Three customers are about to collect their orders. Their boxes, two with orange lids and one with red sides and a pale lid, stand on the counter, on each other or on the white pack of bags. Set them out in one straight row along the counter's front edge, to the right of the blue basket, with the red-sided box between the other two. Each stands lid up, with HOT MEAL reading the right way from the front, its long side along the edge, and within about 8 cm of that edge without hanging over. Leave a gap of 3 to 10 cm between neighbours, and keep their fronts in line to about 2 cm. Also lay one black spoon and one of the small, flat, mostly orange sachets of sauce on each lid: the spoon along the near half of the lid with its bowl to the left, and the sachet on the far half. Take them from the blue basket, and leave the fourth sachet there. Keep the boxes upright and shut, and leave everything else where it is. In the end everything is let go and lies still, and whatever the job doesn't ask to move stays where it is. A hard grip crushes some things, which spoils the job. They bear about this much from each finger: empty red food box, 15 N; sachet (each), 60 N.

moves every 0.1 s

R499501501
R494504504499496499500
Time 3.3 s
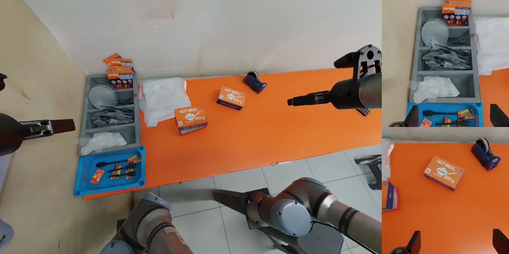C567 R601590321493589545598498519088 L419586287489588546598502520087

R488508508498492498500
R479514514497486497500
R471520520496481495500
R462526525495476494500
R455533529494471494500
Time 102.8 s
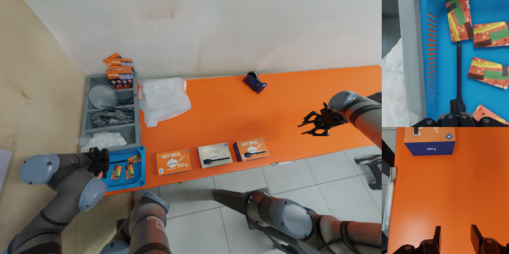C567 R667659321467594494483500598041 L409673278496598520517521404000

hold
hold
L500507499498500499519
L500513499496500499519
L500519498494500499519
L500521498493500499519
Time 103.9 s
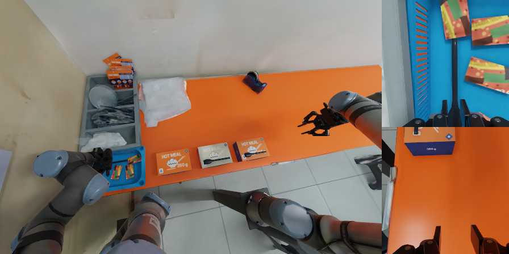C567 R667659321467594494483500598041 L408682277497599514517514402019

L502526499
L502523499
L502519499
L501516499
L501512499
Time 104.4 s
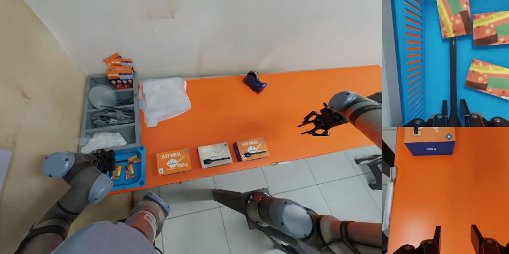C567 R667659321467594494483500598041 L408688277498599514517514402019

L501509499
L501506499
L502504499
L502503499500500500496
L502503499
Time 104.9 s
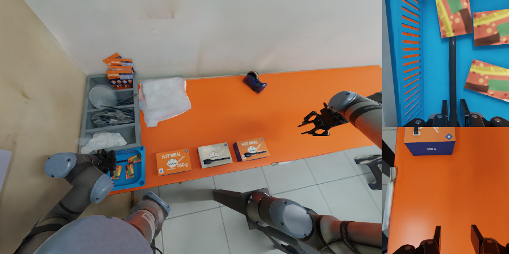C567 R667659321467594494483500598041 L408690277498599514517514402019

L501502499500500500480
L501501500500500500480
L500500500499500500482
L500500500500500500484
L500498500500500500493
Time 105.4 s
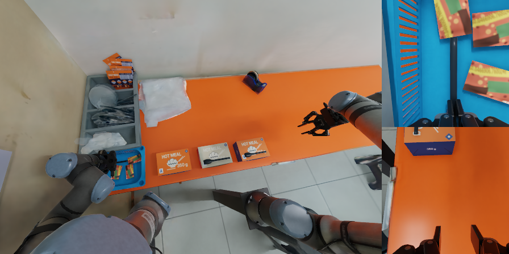C567 R667659321467594494483500598041 L409690277497599514517514402007

L500496500500500500493
L500490500500500500493
L499484501
L499479501
L499476501
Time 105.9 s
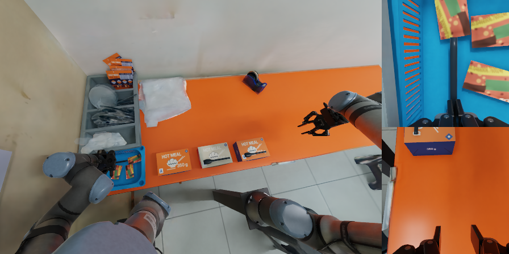C567 R667659321467594494483500598041 L409687277498599513517514402007

L499474501
L499477501
L499477501
L499477501
L499475501
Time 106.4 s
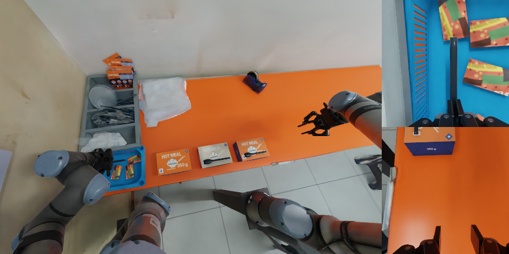C567 R667659321467594494483500598041 L409681277498599513517514402007

L499474501
L499474501
L499477500
L499483500
L499489500
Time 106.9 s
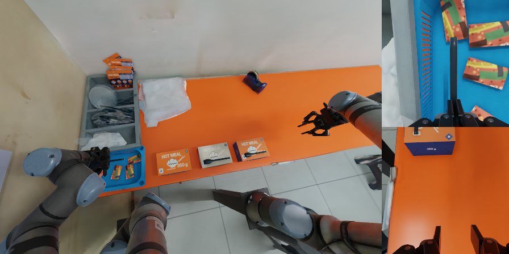C567 R667659321467594494483500598041 L409674277498599513517514402007

L499493501
L499496501
L499497501
L499498501
L499498500
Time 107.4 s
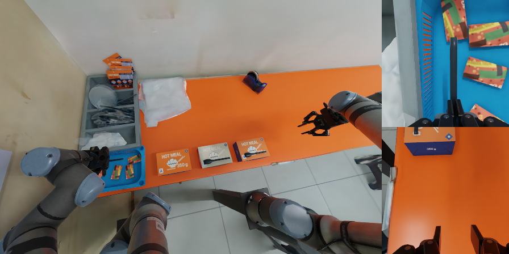C567 R667659321467594494483500598041 L409673277498599514517514402007

hold
hold
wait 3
L504500502
L515500506
L532500513499500499493
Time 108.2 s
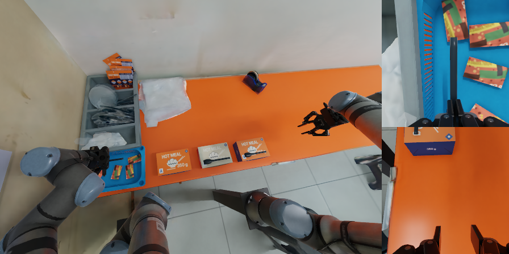C567 R667659321467594494483500598041 L410673277497599514517514402007

L552500518498500498493
L574500521497500498493
L593500521497500498493
L609499518496500498493
L621499510496500498493
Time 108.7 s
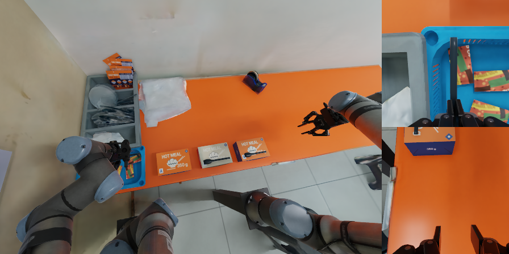C567 R667659321467594494483500598041 L432672284499599511517511402007

L628500500496500499493
L630499489496500499493
L626499478497500500493
L618499469
L606499463498499501493
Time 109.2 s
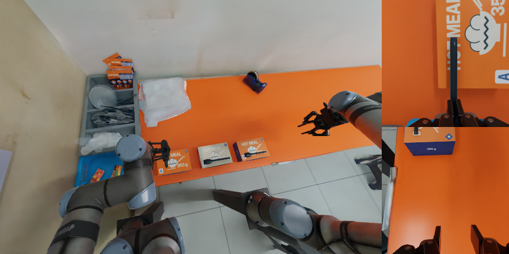C567 R667659321467594494483500598041 L469672281500600508517508402007

L591500461
L573500464
L553500471
L533500480
L519501487
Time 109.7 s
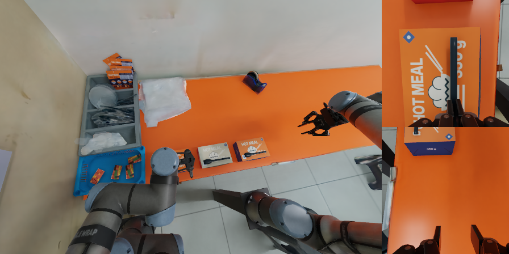C567 R667659321467594494483500598041 L490671272500600507518507402007

L509501493
L504501496
L502501497
L501501498
L501501498
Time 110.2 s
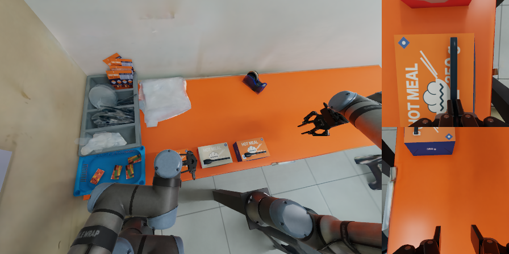C567 R667659321467594494483500598041 L492671271499600507518507402007

hold
hold
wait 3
L500504501
L500507501
L500510501
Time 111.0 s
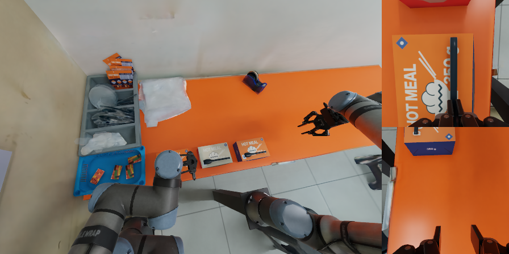C567 R667659321467594494483500598041 L492672271499600507518507402007

L500511501
L500509501
L500508501
L500507501
L500505501500501501514
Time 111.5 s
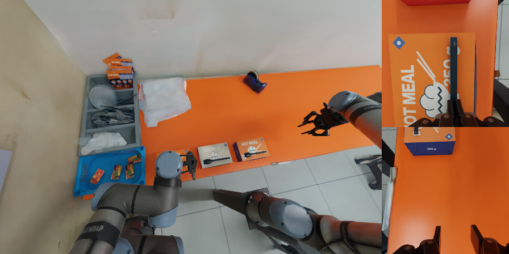C567 R667659321467594494483500598041 L492675271499600507518507402007

L500504501500501501512
L500502500500501501512
L500502500500500500512
L500501500500500500508
hold
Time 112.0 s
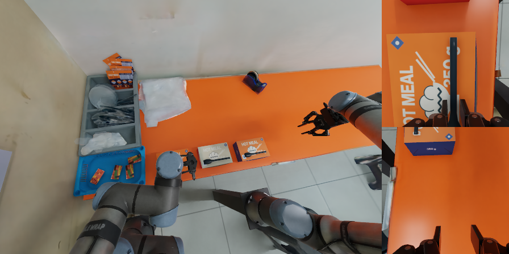C567 R667659321467594494483500598041 L492676271499600507517507402019

L500498500
L500496500
L500490500500500500533
L500484501500500500533
L500481502500500500533
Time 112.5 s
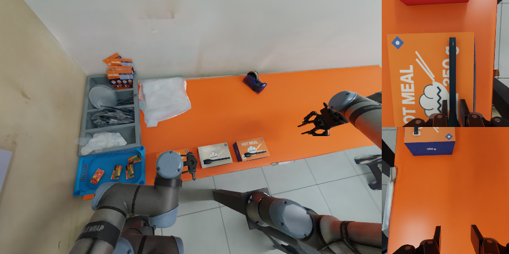C567 R667659321467594494483500598041 L492674271499600507517507402024

L500484501500500500533
L500488501500500500523
L500492501500500500507
L500495501
L500497501
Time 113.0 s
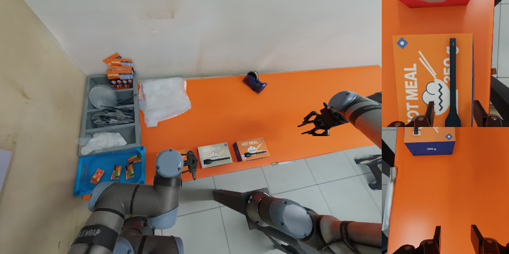C567 R667659321467594494483500598041 L492671271499600506517506402052

L500498501
L500498501
hold
hold
hold
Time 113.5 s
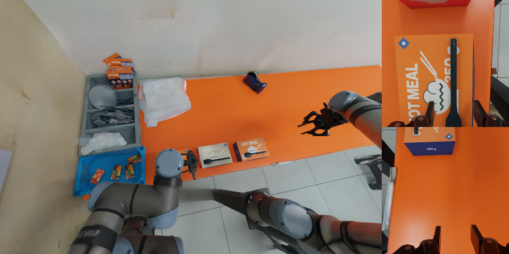C567 R667659321467594494483500598041 L492670271499600506517507402052

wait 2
L496501501500497500500
L485501504500488499500
L468502508499475499500
L448503510499459498500
L428504510498445497500
L412505507498432497500
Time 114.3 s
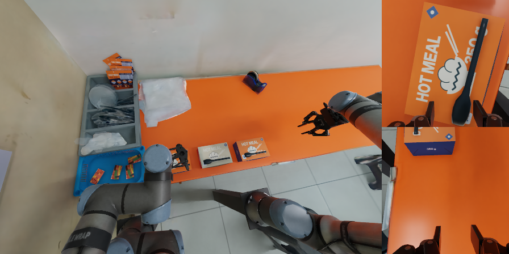C567 R667659321467594494483500598041 L481671274498600506545506411052

L402505502498423497500
L397506494497418497500
L398506486497416497500
L404506480498419497500
L415506476498426497500
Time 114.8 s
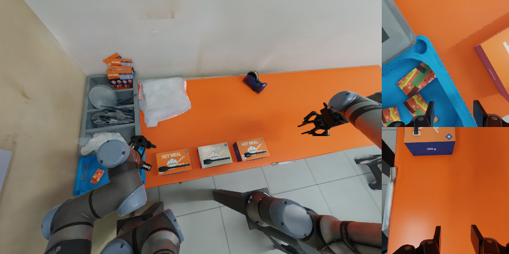C567 R667659321467594494483500598041 L450672273498600502596502473052

L430505475499437497500
L449504479499453498500
L468503485499469498500
L482502490499482499500
L492502495500491499500
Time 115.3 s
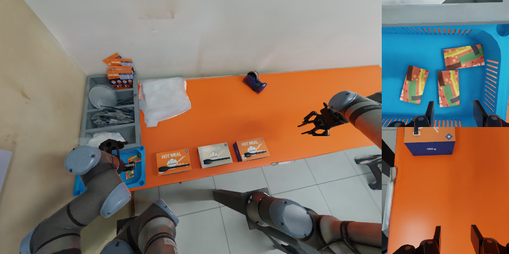C567 R667659321467594494483500598041 L435673267500600500598500519052

L497501497500496499500
L499501498
hold
hold
hold
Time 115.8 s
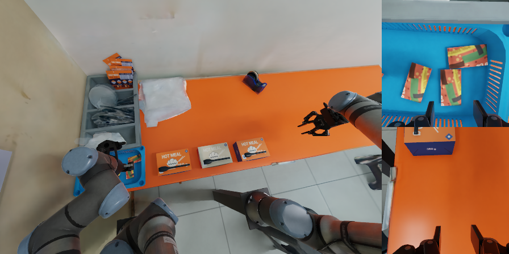C567 R667659321467594494483500598041 L435673267500600500598500522052

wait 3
L500508502
L499526503
L499542503
L499546502
L500537501
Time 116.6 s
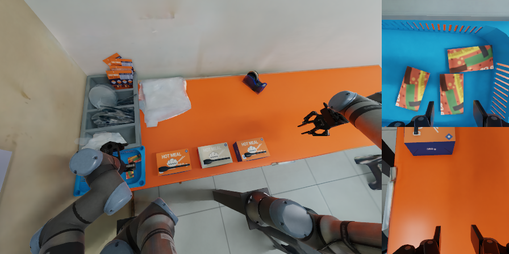C567 R667659321467594494483500598041 L435681267501600500598499522052

L500525500
L500514500
L500507500
L500503500
hold
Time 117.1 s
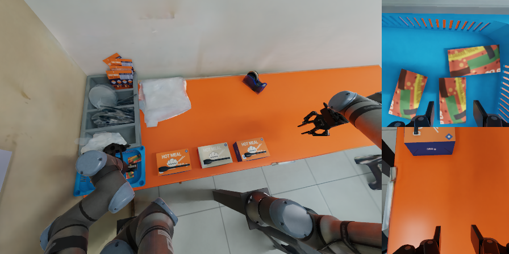C567 R667659321467594494483500598041 L435686267501600500598499522052

hold
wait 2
L500505500
L500511500
L500513500
L500513500
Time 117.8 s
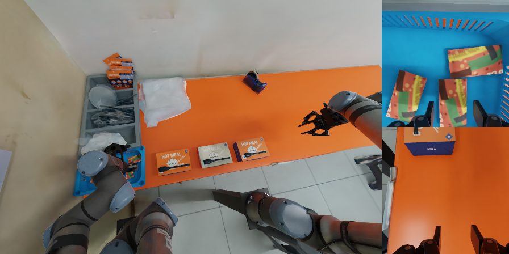C567 R667659321467594494483500598041 L435688267501600500598499522052

L500512500
L500509500
L500507500
L500505500
L500503500
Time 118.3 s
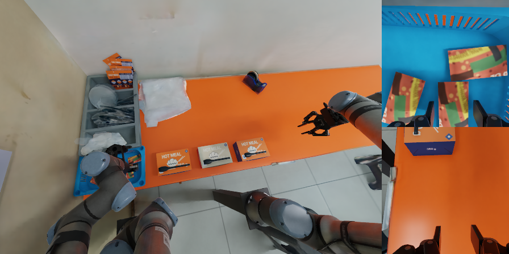C567 R667659321467594494483500598041 L435690268501600500598499522052

hold
hold
L500500500500500500477
L500500500500500500477
L500500500500500500477
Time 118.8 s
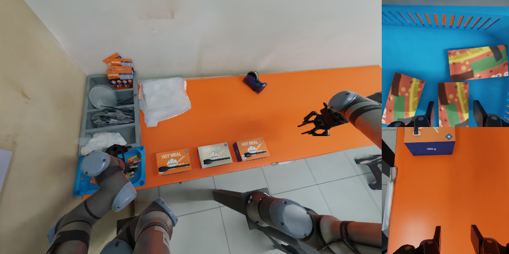C567 R667659321467594494483500598041 L435691268501600500598499522047

hold
L500498500500500500488
L500496500500500500495
L500490500500500500480
L499484500500500501480
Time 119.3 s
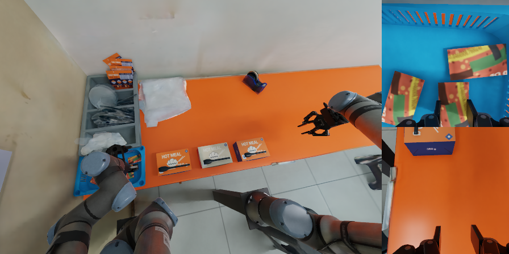C567 R667659321467594494483500598041 L435690267501600500598499522034

L499479501500500501480
L499476501
L499475501
L499475501
L499475501
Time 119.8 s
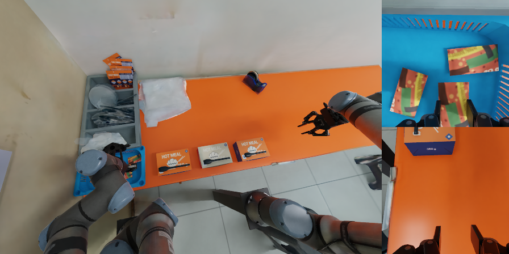C567 R667659321467594494483500598041 L435684267500600500598500522034

L499475501
L499474501
L499474501
L500473501
L500474501
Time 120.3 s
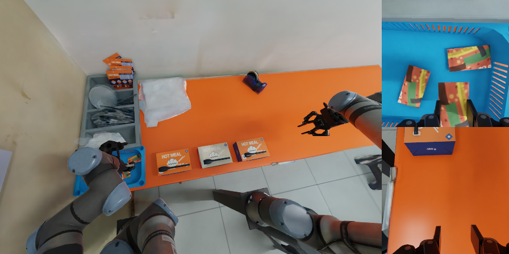C567 R667659321467594494483500598041 L435676267500600500598500522034

L500480501
L499486500
L499492500
L499495500
L499497501
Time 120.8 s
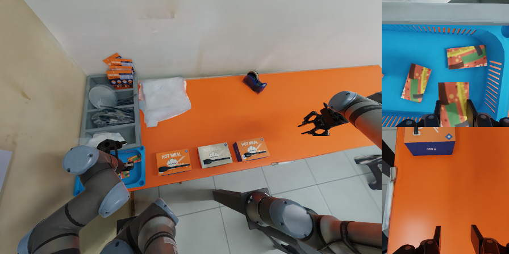C567 R667659321467594494483500598041 L435673267500600500598500522034

L499498501
hold
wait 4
L501499502
L503495510500504500490
L508489523500509500490
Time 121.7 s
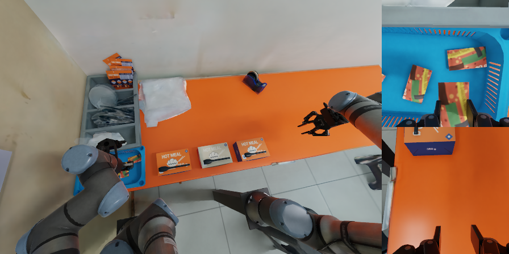C567 R667659321467594494483500598041 L435671268500600500598500521034

L515482539500516500490
L525476557500522500490
L538471573500529500490
L555468588500534500490
L576468600499539500490
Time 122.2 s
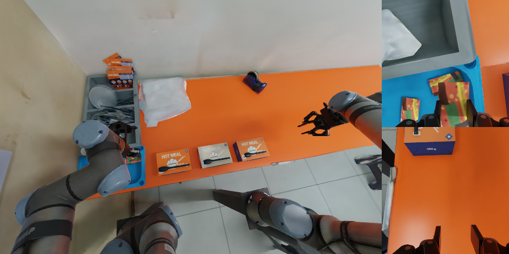C567 R667659321467594494483500598041 L443664286500600500600500497034

L566476580499531500490
L586479584499534500490
L610483585499537500490
L593488567500530499490
L620492568500535499490
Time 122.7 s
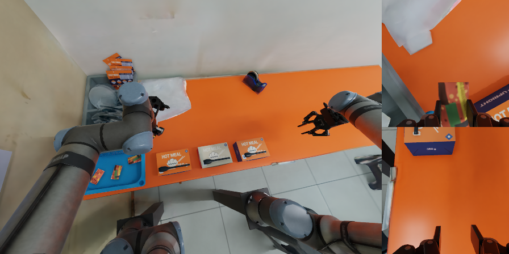C567 R667659321467594494483500598041 L468657312500600500592500462034

L593496548500526499490
L624499548500531500490
L597501533500524500490
L632504532500530500490
L603505521499523500490
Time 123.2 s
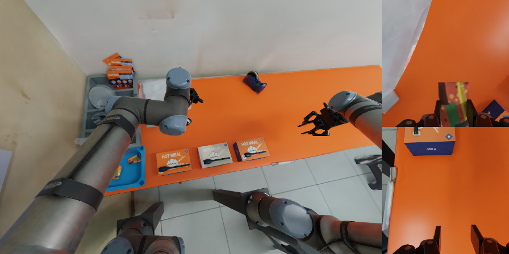C567 R667659321467594494483500598041 L501656326500600500578500437034

L637509515499529500490
L607509508499522500490
L639514498500528500490
L608512495500521500490
L635517483500526500490
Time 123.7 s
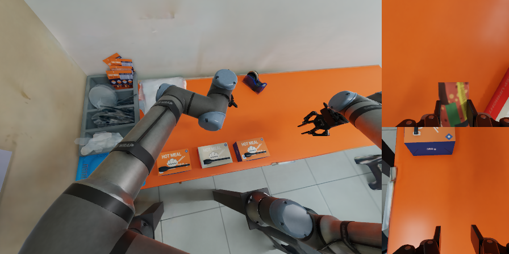C567 R667659321467594494483500598041 L537659328500600500559500419034

L604514484500520500490
L626519470499524500490
L596516474499518500490
L613520461499522500490
L620523451500523500490
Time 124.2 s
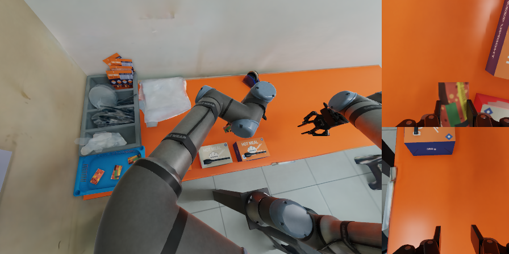C567 R667659321467594494483500598041 L570663321500600500539500408034

L597519458500519500490
L596521452500518500490
L582519454500516500490
L566516461500513501490
L546512471500509501490
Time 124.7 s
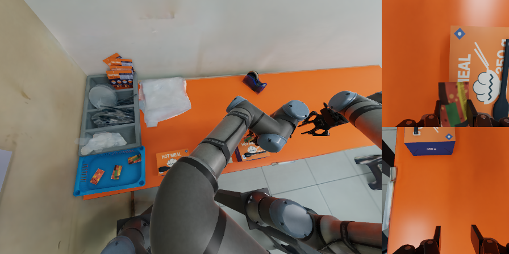C567 R667659321467594494483500598041 L598668309500600500522500402034

L528508482500506501490
L515506490499503500490
L507504494
L503503497
L502503497
